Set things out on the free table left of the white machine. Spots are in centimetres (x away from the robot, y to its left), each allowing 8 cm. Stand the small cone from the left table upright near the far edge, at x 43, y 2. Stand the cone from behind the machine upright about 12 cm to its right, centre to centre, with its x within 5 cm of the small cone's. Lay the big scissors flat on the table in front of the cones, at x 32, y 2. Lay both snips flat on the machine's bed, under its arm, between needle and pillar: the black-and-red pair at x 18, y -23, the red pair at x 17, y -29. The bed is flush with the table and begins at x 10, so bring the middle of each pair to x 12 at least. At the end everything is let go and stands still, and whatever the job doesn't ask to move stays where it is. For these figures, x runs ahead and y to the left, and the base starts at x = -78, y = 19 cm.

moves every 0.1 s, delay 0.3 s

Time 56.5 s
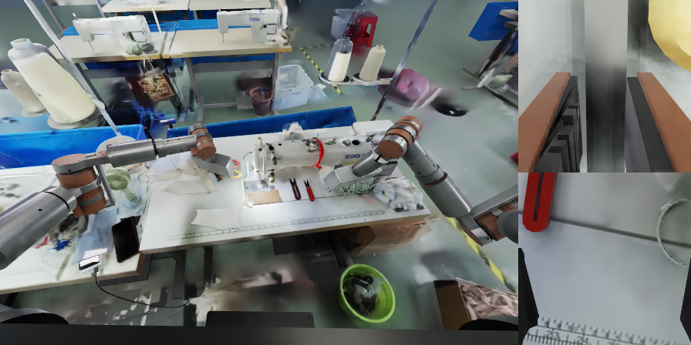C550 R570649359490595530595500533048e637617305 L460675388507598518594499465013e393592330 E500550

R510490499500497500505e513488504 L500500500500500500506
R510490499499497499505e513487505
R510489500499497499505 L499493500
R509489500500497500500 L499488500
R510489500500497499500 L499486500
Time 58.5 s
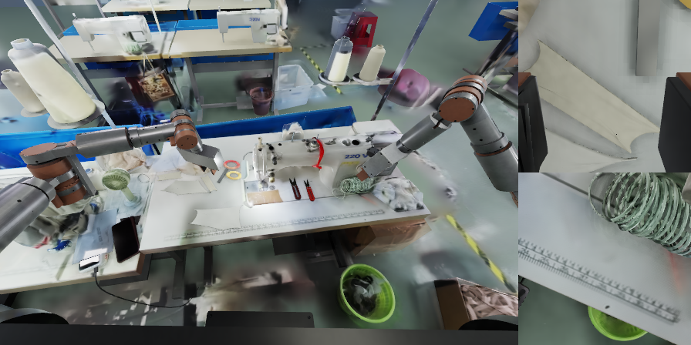C550 R589628357486597521584501555067e656598309 L451658384507598518594500465036e379585331 E500550

R510489500499497500500 L489492497
R510489500499497500500 L489492496500498500500
R510490501499497499500 L489492496
R509490501500497499505 L489492497500499499506
R508489501500497500505e509487500 L489492496500499499506
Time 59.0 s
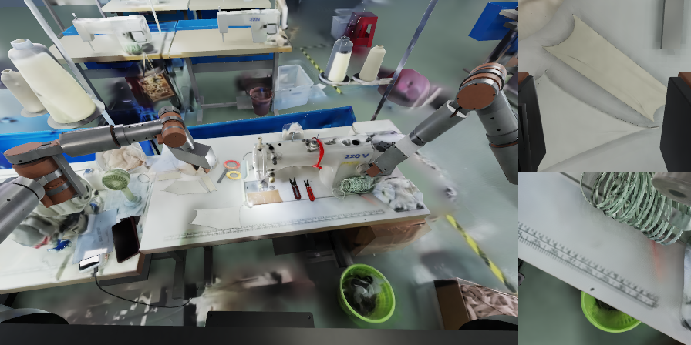C550 R594622356485597519580501560067e660593309 L445654382506598519594500466036e373583330 E500550

R509488500499497499500e508486501 L488493496
R510487501 L488493496
R508488501500498500500 L489492496
R508489500500497500500 L489492496500499500500
R509489500499497499500 L489492496
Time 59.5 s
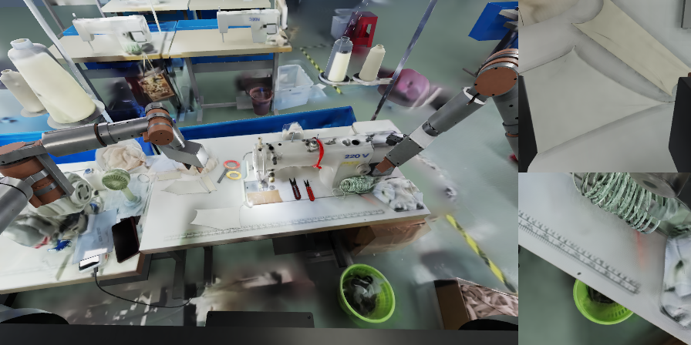C551 R599616357485597517577500564072e663588310 L439650380507598519594500467042e366582329 E500550

R508489501499497499500 L489493496501499500500
R507487501 L489493496
R506487500500498500500 L488493496500499500500
R505487500 L489493497
R506487501500498500500 L489492497
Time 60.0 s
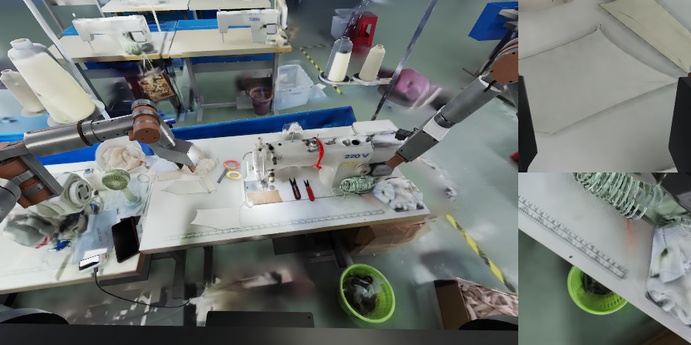C551 R603610357486598515574500568072e665584310 L434646377507598519595500468042e360580327 E500550

R504492501e506488500 L489492496500499500507
Re506490498 L489493496500498500507
L489493496
L489492496e489491496
L488492496e488491496
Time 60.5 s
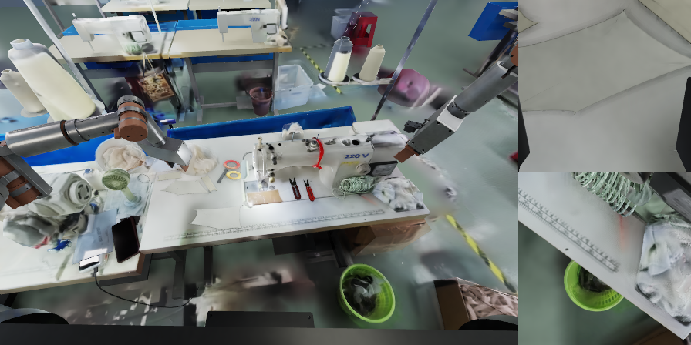C551 R605605357485598515571500570072e666580311 L427642375506598519595500470048e355579325 E500550

L488492496501499500500
L488493496
L489493496500499500500
L489493496500498500506
Re503494499 L489492496500499500506
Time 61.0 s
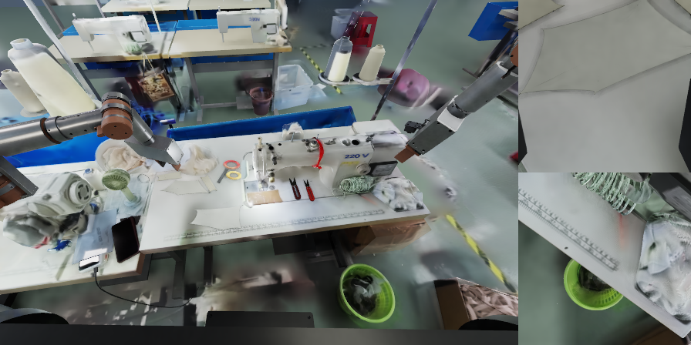C551 R606605357485598515571500570072e667579310 L422638373506598520596500471048e349576323 E500550

Re504493499 L488492496
L488492496
L488492496500499500500
L489492496
L489493496
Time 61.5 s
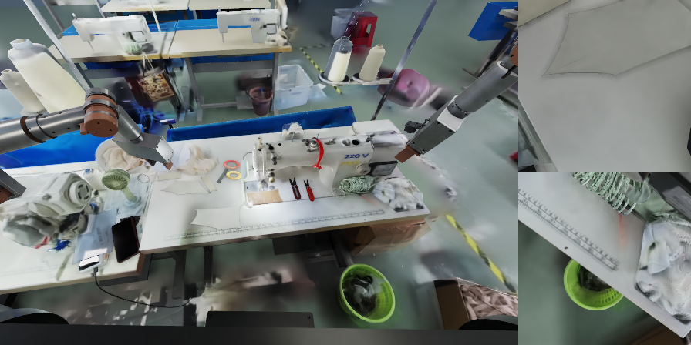C551 R606605357485598515571500570072e668578310 L416635371506598520596500473054e344574320 E500550

L489493496500499500500
L489493496500498500505
L489492496501499500505
L488492496
L488493496500499500500
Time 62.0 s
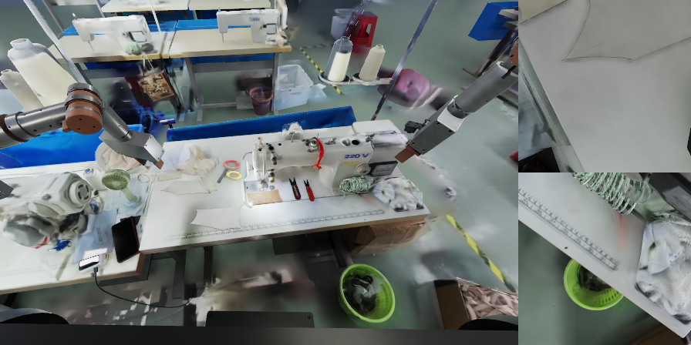C551 R606605357485598515571500570072e668578310 L410631369506598520597500474057e339573317 E500550

L489493496
L488492496
L488492496500499500500
L489493497
L489493497500499500505
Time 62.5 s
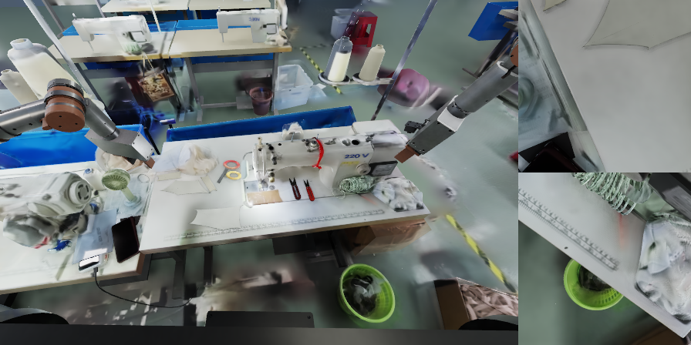C551 R606605357485598515571500570072e668578310 L404627367505598520597500475058e334571313 E500550

L489493496501499500505
L489492495
L488492495
L488493496500499500500
L489493496
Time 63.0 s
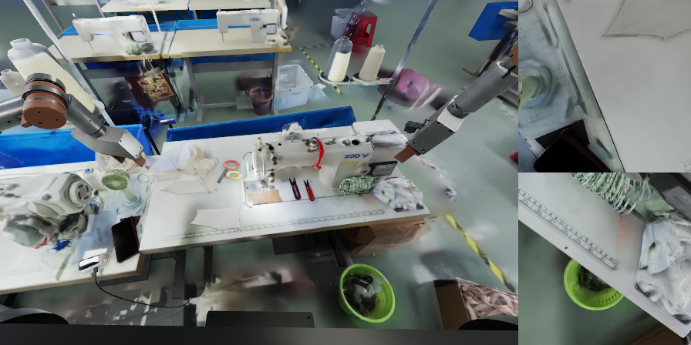C551 R606605357485598515571500570072e668578310 L398623364505598521597500477063e330569309 E500550

L489492496
Re502495499 L489493496500499500500
Re502495499 L488494496500498500506
L488493496500499500506
L488493496
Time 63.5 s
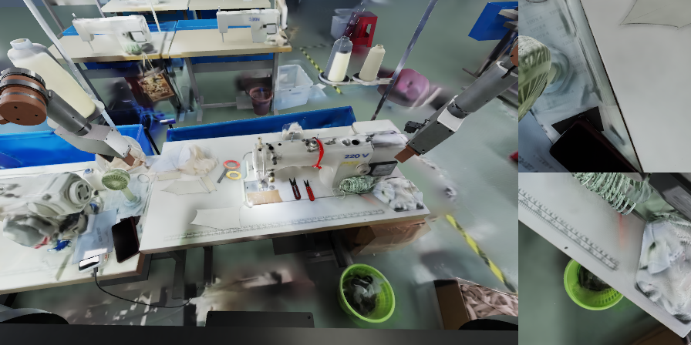C551 R605605357485598515571500570072e668577310 L392620362505598521598500478063e326567305 E500550

L488493496500499500500
L488493496
L489493496501499500500
L488493496
L488494495
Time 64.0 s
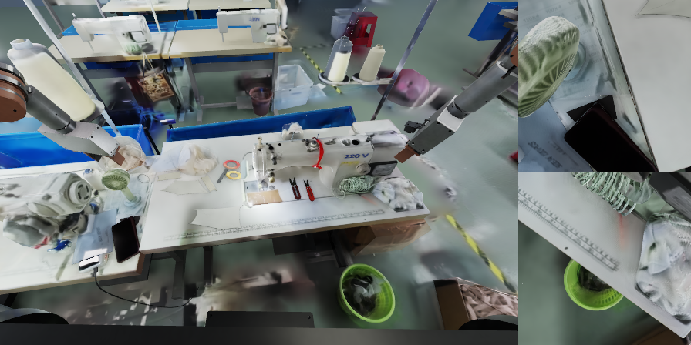C551 R605605357485598515571500570072e669577310 L385616360504598521598500480068e322566301 E500550

L488495495500499500500
L488496495
L487497496500498500500
L488497496
L490497496
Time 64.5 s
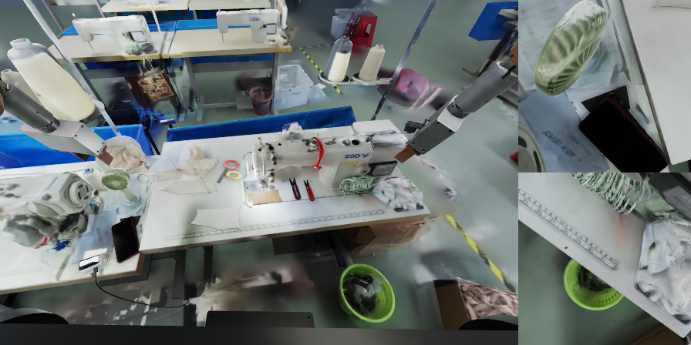C551 R606605357485598515571500570072e669577310 L379613358504597522598500481068e318564296 E500550

L491497496501499500500
L491498497e496504491
L491498497e496504493
L494499497
L494498497
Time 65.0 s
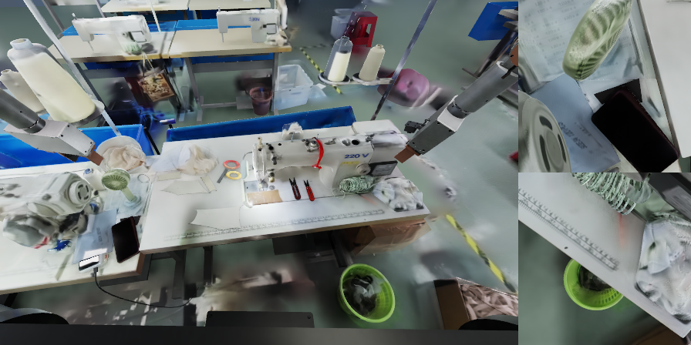C551 R606605357485598515571500570072e669577310 L374612356504597523599500483068e315563291 E500550

L494498498
L496499499
L497499499500499500500
L496499498
L496499498
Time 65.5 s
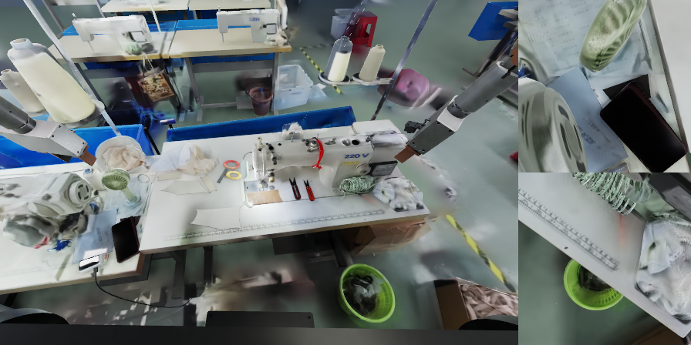C551 R606605357485598515571500570072e669577310 L371611355504597523599500483068e314564288 E500550

L496499499
L496499499501499500500
L497500499
L497500498
L497499499
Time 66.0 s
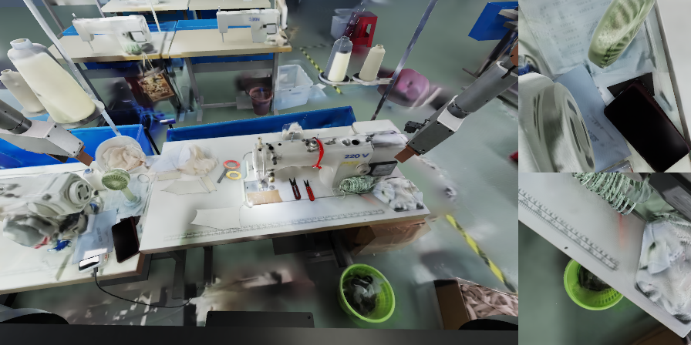C551 R606605357485598515571500570072e669577310 L369611354504597523599500484068e313563286 E500550

L498499499e500505498
L498500499e500506498
L498500499
L497499499
L497499499
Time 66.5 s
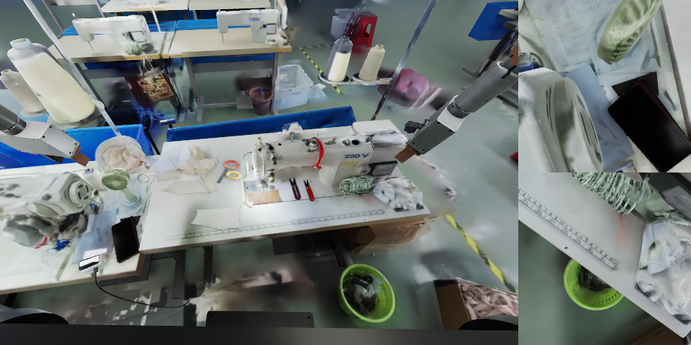C551 R605605357485598515571500570072e669577310 L367611353503597524599500485068e312564285 E500550

L497500499
L498500499
L498499499
hold
hold
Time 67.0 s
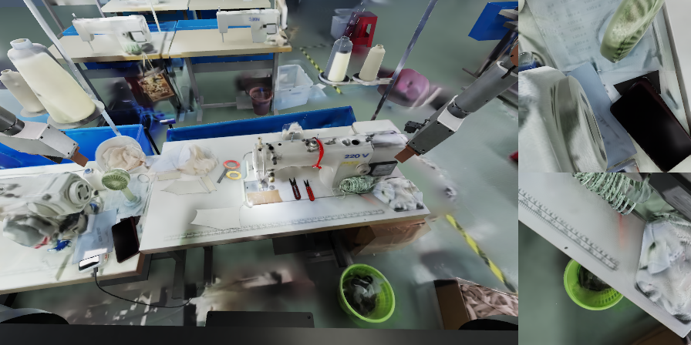C551 R606605357485598515571500570072e669577310 L366610353503597524599500485068e312564284 E500550

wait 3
B505500503
B510500506
B515501508
B518501509
B519501509
B519500509
B519500510
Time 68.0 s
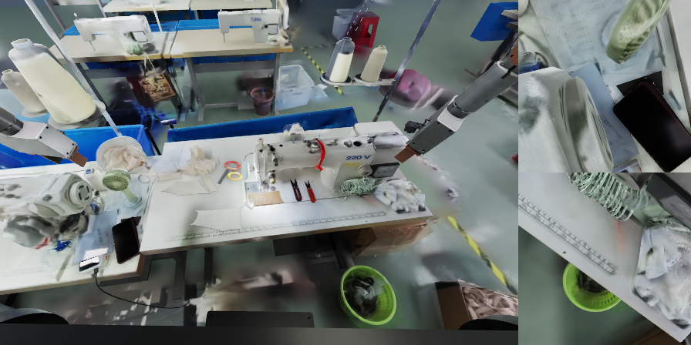C551 R603606359485598515571500571072e667577313 L364611353503597524599500486068e310565283 E500550

B519500509
B519500510
B519500510
B519500509
B520500510
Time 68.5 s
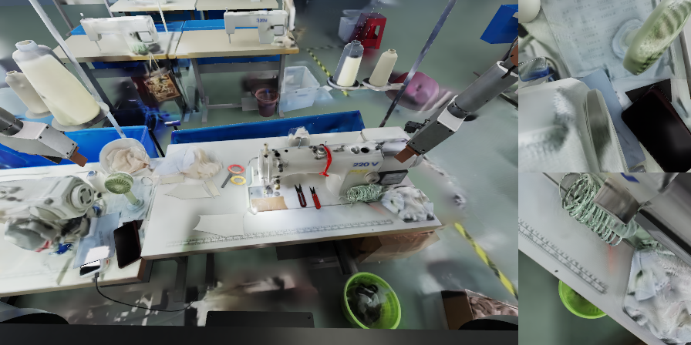C551 R605607360485598515571500571072e668578314 L365612353503597524599500486068e312565283 E500550

B520500509
B520500509
B520500510
B519500510
B519500509
